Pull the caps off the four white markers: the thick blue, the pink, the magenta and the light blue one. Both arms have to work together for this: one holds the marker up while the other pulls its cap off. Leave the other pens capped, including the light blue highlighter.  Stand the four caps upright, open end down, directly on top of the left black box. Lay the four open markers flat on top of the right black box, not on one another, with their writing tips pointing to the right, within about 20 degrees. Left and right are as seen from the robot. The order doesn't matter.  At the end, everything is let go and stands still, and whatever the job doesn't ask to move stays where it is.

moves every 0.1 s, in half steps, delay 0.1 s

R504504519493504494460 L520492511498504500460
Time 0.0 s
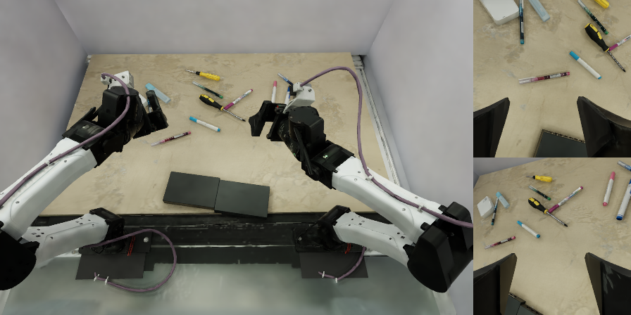C561 R519659367466531589590537521088 L436663368499558581596477518088

R508510537486510489460 L541484519498506500460
R516514559477514483460 L565474531496510499460
R521508572476518480479 L582456538499510496485
R520500560481514486484 L562454534501506494490
R523508556481514484495 L561458532503504495500
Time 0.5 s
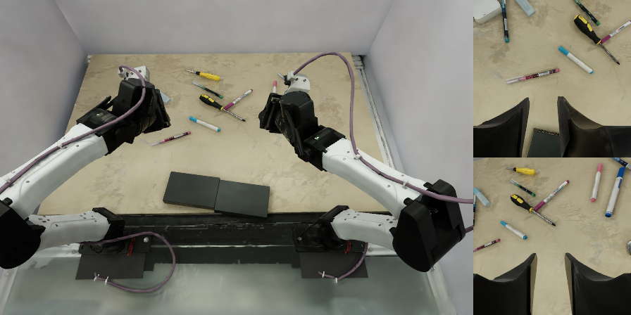C561 R521663376476544586594531510032 L446663371504562578597479512036

R529518555477514483500 L563466530501504494500
R528516557477514483500 L567470529499504496500
R534524561475516482500 L578472529499504496500
R539530558473514482500 L578474527499504496500
R538528553475514482500 L571474524501502496500
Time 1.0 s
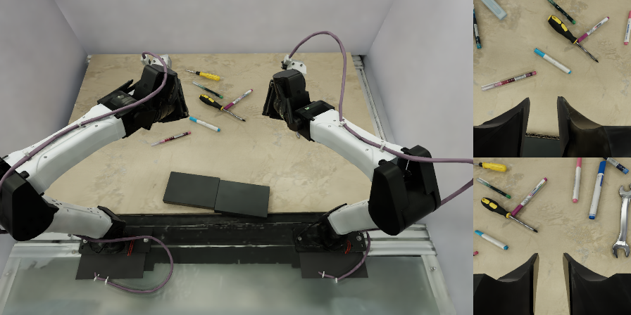C561 R525668387489559580597523497030 L459660376510564576597478505035

R544534553473514482500 L573478522501502496500
R547540549471514481500 L575480521501502496500
R547538547473514482500 L573482520501502496500
R551546546473514484500 L570486517500502498500
R549546537475512484500 L559488513
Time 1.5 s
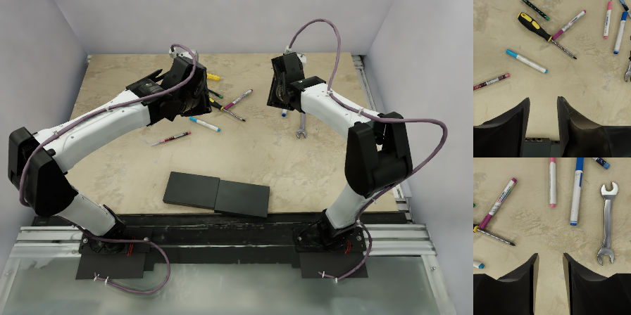C561 R533679398503574567598511483030 L477659378516566573597477499035

R546540533479510485500 L551486511502498498500
R541532529482510488500 L543484511503498497500
R527516518490506492500 L526484512
R521512515493504492500 L520484511503496497500
R518510512497502493500 L520484511
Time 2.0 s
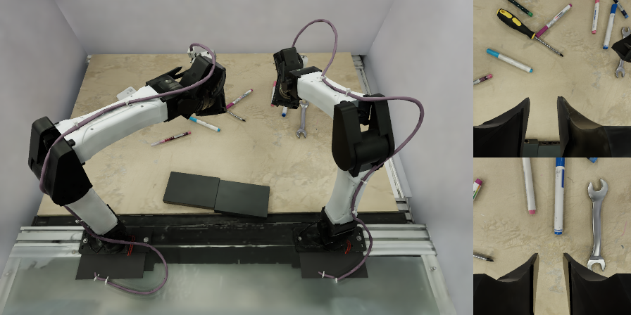C561 R538686403510581558597505477030 L484660379518567572597478496035

R517512516499502494500 L523484509
R517514518499502494500 L523484509
R516510520 L519486508504496499500
R514508521 L516484510
R513506525503502497500 L516484512
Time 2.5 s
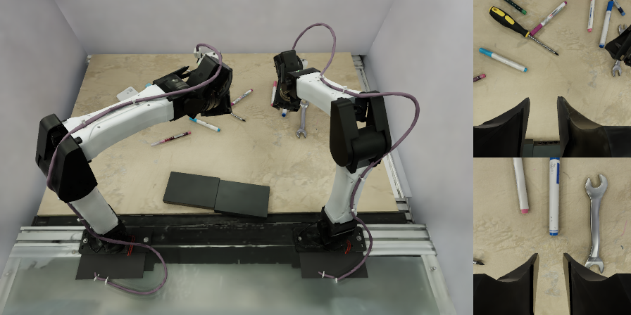C561 R540691403512583554597502476030 L489660378519568571597478495035

R513506525 L516484512505496497500
R509502524 L510484510505496497500
R507494524507502497500 L506484510505496497500
R505486524509500498500 L504482511505496497500
R505484524509500498500 L504482511505494497500
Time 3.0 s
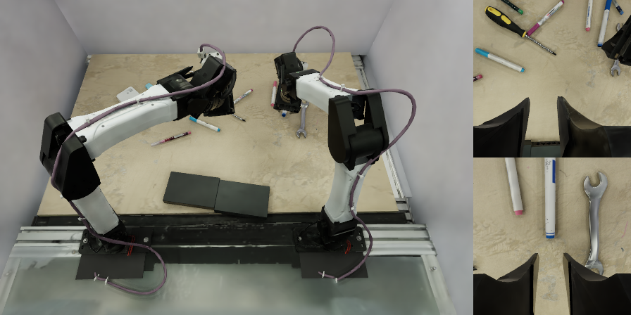C561 R541693403513584553597501476030 L490661379519568571597478495035

R506486522509502498500 L504482511505494497500
R504486521507502497500 L504482511505494497500
R504486519507502497500 L504484509505496497500
R505490515 L501492504
R507496508
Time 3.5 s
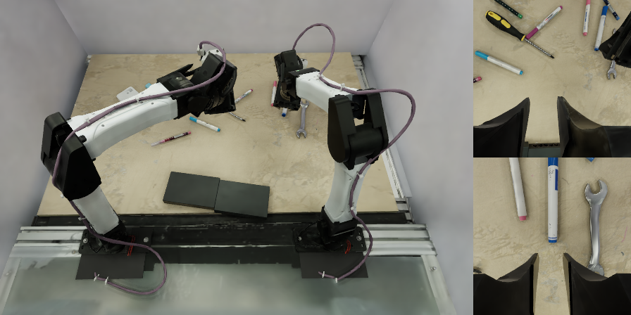C561 R541692405513582555597501476030 L491659380519567572597477496035

R506502501
hold
hold
hold
hold
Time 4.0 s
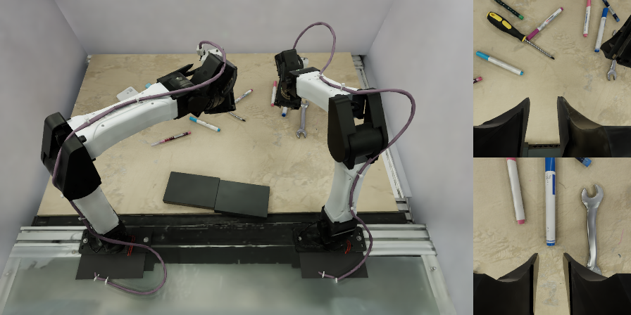C561 R542692406514582556597500475030 L490659380518566573597477497035

hold
R499516504
R502532509
R503546513
R505554513
R504552509
R503550503
R502544498
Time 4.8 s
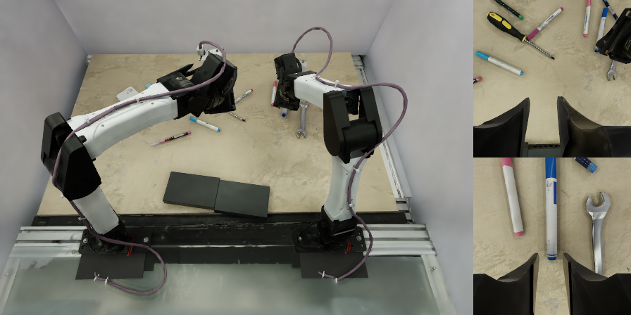C561 R542698410515581557597501474030 L490659380518566573597477497035

R503540497
R501534494
R502532490
R501528488
R501526486
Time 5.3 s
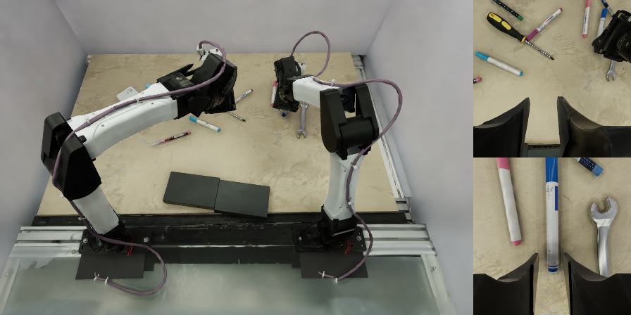C561 R542702412515580558597501474030 L491658380519566573597476496035

R501524484
R501522484
R502522482494498501500
R502522482494498501500
R501520484494498501500
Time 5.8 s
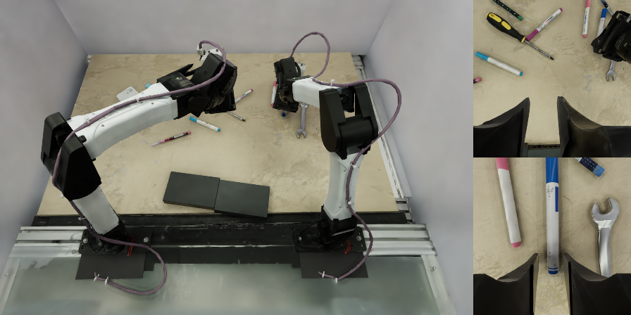C561 R543704411515581557597500474030 L491658380519566573597476496035

R498510489
R497502497500498502470
R497500497500500502470
R497502497500500502482
R497502495500500502487
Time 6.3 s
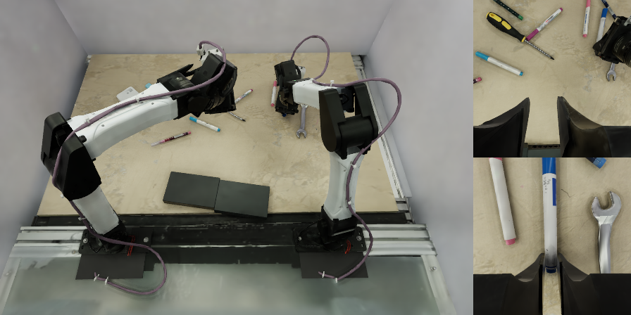C561 R543705411515581556597500475014 L490659380519566573597477497035

R497500495500500502487
R497502495500500502487
R499480496 L502498498
R498458498 L506498499498500500500
R503430488497500503490 L522496494497504497500
R508402483499500506490 L535496489493504494500
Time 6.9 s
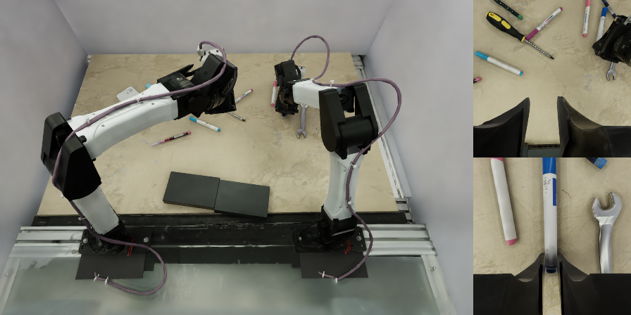C561 R543705410514582556597501475014 L491659380519566573597477496035

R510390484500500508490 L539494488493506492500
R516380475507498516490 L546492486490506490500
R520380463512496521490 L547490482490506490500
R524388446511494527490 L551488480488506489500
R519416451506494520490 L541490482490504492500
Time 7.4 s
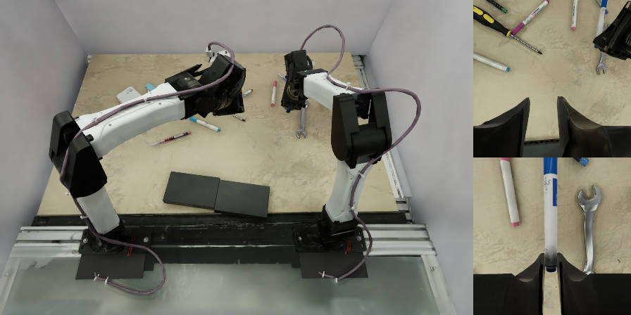C561 R546690404505582556596510476000 L499658377525567570596472492035

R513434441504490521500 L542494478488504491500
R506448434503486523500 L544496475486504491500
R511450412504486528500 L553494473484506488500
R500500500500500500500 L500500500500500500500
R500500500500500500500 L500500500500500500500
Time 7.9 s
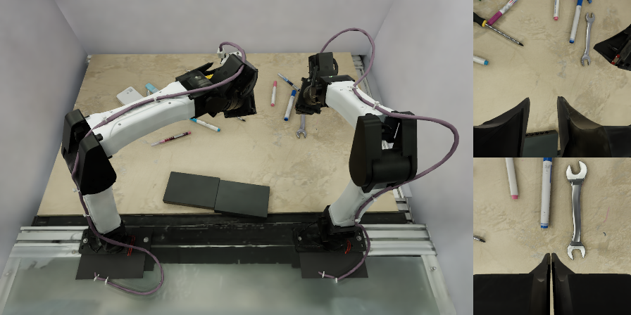C561 R551682393494581558595523478000 L508658373531569565594467490035

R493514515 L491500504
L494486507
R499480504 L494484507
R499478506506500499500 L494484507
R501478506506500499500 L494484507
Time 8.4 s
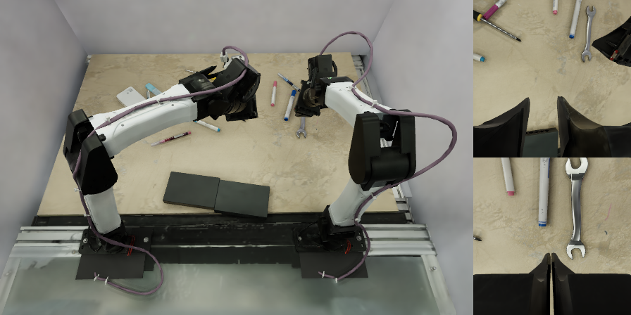C561 R550687394494584554595521478000 L507660372531570564594468490035

R491474521502504492530 L500486484498500491500
R484470535497508485530 L505490458493502484500
R479468549495512476524 L508494434488502479500
R476488546491512474500 L512492425487504475500
R486514526485514474500 L520486429488504473500
R498522510483514476500 L518486445489504475500
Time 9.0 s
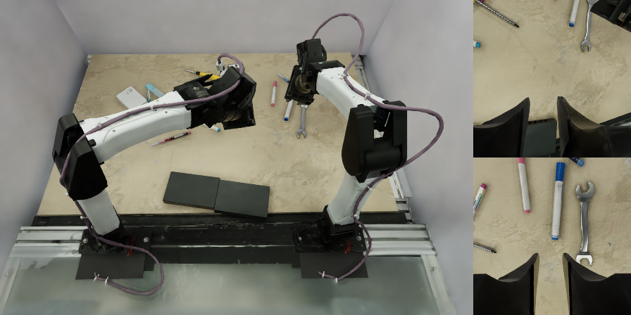C561 R544680402503583556596513477029 L507661363536572560592462491035

R506524510486514481500 L516490456488502479500
R508524510491510486500 L512494464490502481500
R508528508494508490500 L509494467491502484500
R507530506493506492500 L509494469493502486500
R504530509495506493500 L511488470493502486500
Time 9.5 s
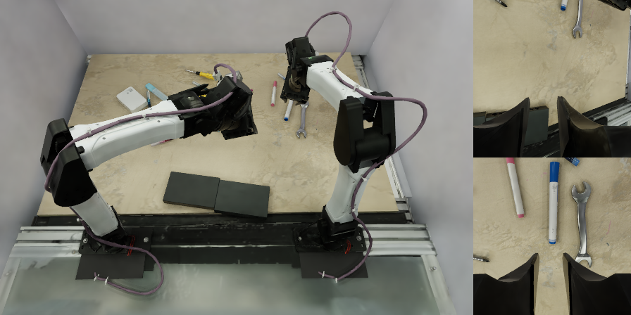C561 R545683404510585552596506473029 L507662358541572557589456492035

R502530511495506493500 L510488472495502487500
R501530513497506493500 L508492471492502488500
R499524514499504494500 L505492477494502490500
R499516514501504496500 L506492483496500491500
R497512514 L505492487497500493500
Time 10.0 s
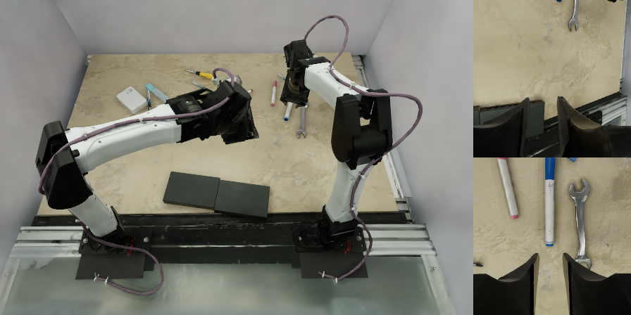C561 R545686404512586550596503471029 L508662355544572554587452493035

R497512512 L503492488497500493500
R497512512 L504490491497500493500
R498512510 L502490490497500493500
R498510510 L502490492
R498502508 L501494494
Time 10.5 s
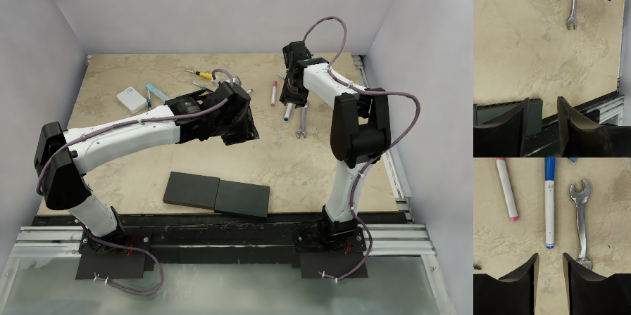C561 R545688405513586549596502471029 L508661354545571554587450494035

R500494508 L503498497
R500490508
R499492504 L500504500
hold
hold
